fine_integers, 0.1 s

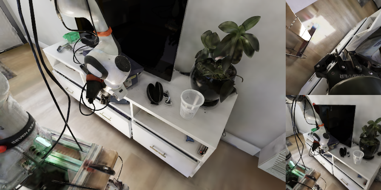R 343 -83 589, 9 53 -85, 86 39 33, 32. Camera -113 -480 1203, 65 22 -72, 32 -95 0
34299,-8291,58871,-14402,-24505,-7670,3164

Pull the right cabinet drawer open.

35143,-11939,54877,-16373,-24125,-7272,3152
